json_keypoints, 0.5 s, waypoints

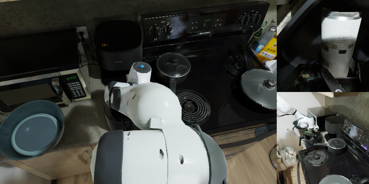R 608 -105 65, 8 13 -99, -70 71 3, 53. Camera 139 -34 887, 56 -13 -82, -23 -97 0
{"arm": {"points": [598.4, -120.1, 183.6, 633.7, -130.8, 63.7, 582.3, -78.8, 66.2]}}

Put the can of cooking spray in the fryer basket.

{"arm": {"points": [600.0, -118.6, 160.4, 622.9, -119.0, 41.4, 599.5, -95.7, 41.4]}}
